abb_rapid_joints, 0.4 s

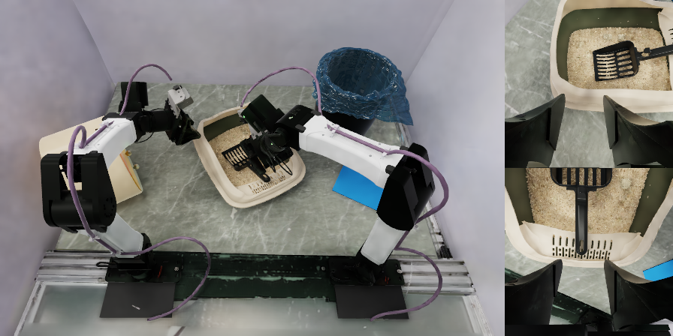R joints 50 99 87 -55 8 12, 258 -30 151, 36 20 -91, 58 -81 5, 59. L joints 1 88 60 -17 52 40, 379 190 164, 45 -78 -42, -87 -49 -3, 51. Camera -196 20 848, 54 -1 -84, 1 -100 2
T_ROB_R: MoveAbsJ [49.8,98.8,86.9,-54.6,8.5,11.5], vmax, fine, tool0;
T_ROB_R: g_MoveTo 59.4;
T_ROB_L: MoveAbsJ [1.0,88.5,60.3,-16.7,52.1,40.4], vmax, fine, tool0;
T_ROB_L: g_MoveTo 51.1;

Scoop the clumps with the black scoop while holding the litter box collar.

T_ROB_R: MoveAbsJ [50.5,98.4,93.5,-60.8,9.0,12.4], vmax, fine, tool0;
T_ROB_R: g_MoveTo 60.5;
T_ROB_L: MoveAbsJ [0.8,88.1,60.4,-18.2,52.8,39.1], vmax, fine, tool0;
T_ROB_L: g_MoveTo 52.0;
